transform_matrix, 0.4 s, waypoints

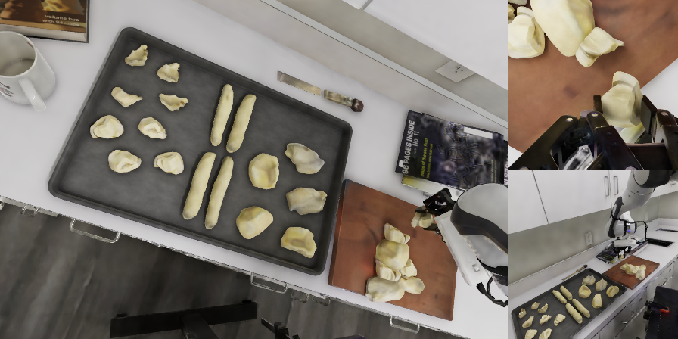R 454 -424 114, 10 -8 -99, 90 42 6, 40. Camera 449 200 724, 19 -32 -93, -7 -95 32
matrix: -0.417 0.904 0.097 0.454 0.902 0.424 -0.077 -0.424 -0.111 0.056 -0.992 0.114; gripper: 0.040

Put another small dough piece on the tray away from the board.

matrix: -0.621 0.777 0.097 0.508 0.776 0.628 -0.064 -0.280 -0.111 0.035 -0.993 0.109; gripper: 0.000
